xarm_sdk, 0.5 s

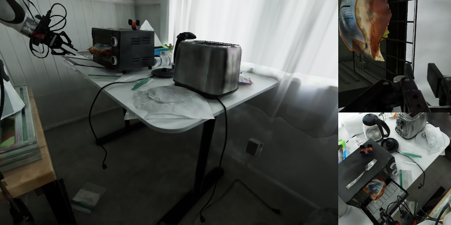R 312 397 90, 80 -7 -59, -59 -5 -80, 23. Camera 119 -658 250, 56 67 -48, 78 -63 3
arm.set_servo_cartesian([312.1, 396.8, 90.4, -126.3, -4.5, -91.6])
arm.set_gripper_position(223)

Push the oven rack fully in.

arm.set_servo_cartesian([314.7, 410.0, 83.5, -126.2, -3.3, -91.0])
arm.set_gripper_position(229)
